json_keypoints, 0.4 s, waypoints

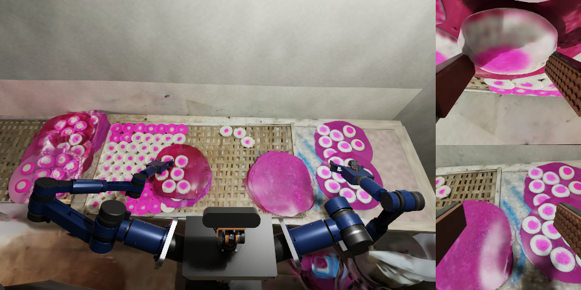R 318 -506 354, 76 3 -65, -2 -100 -7, 75. L 485 341 45, 66 -18 -73, 15 98 -10, 65. Camera -188 32 1352, 51 0 -86, 1 -100 0
{"right": {"points": [227.4, -509.0, 433.0, 319.0, -458.2, 357.7, 317.0, -553.1, 351.3]}, "left": {"points": [406.0, 361.7, 132.9, 491.0, 382.3, 40.4, 478.3, 298.7, 49.1]}}

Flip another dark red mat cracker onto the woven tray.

{"right": {"points": [227.2, -509.0, 432.9, 319.0, -458.2, 357.7, 317.0, -553.1, 351.3]}, "left": {"points": [407.0, 359.9, 151.8, 478.4, 365.5, 50.2, 495.8, 310.9, 79.9]}}
